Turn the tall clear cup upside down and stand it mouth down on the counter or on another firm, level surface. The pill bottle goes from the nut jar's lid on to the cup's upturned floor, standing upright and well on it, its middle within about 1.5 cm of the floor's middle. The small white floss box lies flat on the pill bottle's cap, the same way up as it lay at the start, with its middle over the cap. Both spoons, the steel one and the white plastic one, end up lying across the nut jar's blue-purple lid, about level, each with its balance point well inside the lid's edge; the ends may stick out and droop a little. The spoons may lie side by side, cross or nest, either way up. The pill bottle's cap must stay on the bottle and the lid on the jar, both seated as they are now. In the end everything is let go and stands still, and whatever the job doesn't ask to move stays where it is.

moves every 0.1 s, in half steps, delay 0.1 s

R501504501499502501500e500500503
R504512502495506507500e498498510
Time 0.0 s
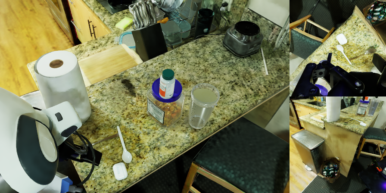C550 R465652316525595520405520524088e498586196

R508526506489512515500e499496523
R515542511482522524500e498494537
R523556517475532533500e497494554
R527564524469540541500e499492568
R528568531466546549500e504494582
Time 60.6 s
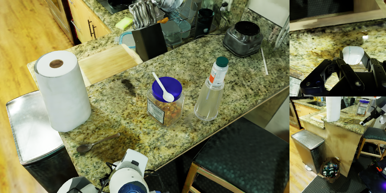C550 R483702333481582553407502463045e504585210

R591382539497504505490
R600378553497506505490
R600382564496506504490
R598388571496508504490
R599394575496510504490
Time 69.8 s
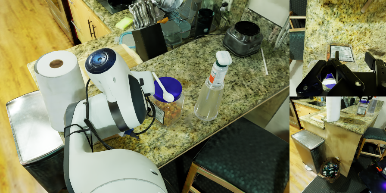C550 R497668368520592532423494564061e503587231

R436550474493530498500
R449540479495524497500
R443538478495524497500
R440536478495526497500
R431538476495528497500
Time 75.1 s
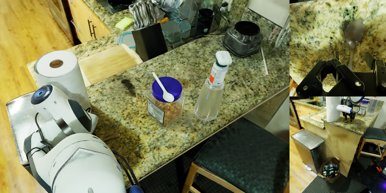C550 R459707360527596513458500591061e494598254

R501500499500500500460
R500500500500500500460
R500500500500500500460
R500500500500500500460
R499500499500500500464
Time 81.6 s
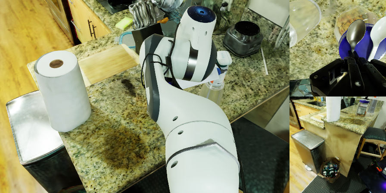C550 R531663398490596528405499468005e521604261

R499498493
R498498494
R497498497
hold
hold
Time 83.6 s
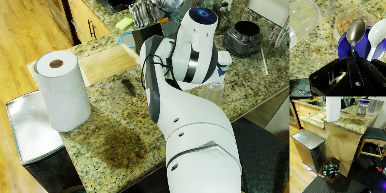C550 R531663396490595528405500467018e521603259

R501500504500500500516
R500500503500500500507
hold
hold
hold
hold
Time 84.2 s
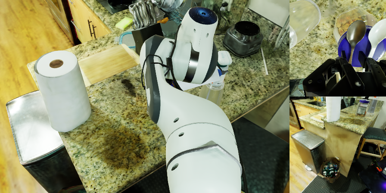C550 R531663397490595528405500467034e521603259

hold
hold
hold
R500482497
R500464494
R502432487
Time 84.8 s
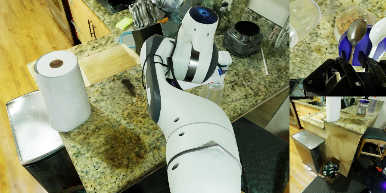C550 R531661397490595529405500468034e521603260

R503406479
R503388473
R503378470
R499412474
R498450480
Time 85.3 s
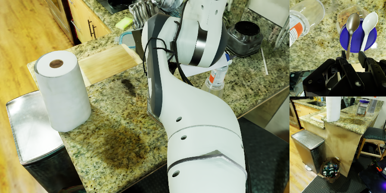C550 R532643395490595530406500467034e521603260

R498484486
R498502489
R499506490
R499504490
R499502493
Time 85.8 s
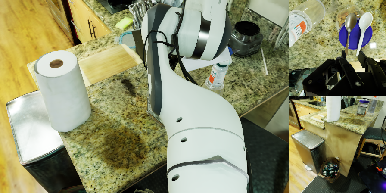C550 R532641394490595529406500467034e521603260

R500498494
hold
hold
hold
hold
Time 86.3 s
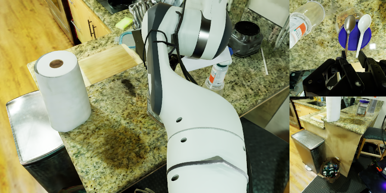C550 R532641394490595528406500467034e521603260

hold
hold
hold
hold
hold
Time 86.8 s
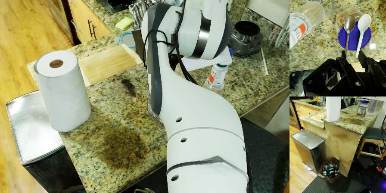C550 R532641394490595528405500467034e521603260

hold
hold
hold
hold
hold
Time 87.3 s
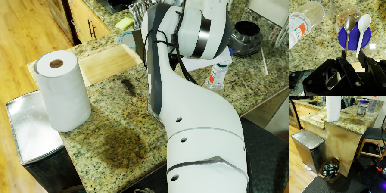C550 R532641394490595528405500467034e521603260

hold
hold
hold
hold
hold
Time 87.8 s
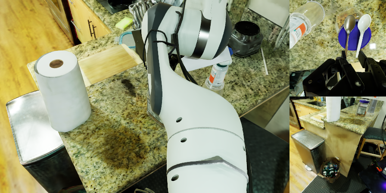C550 R532641394490595528405500467034e521603260

done
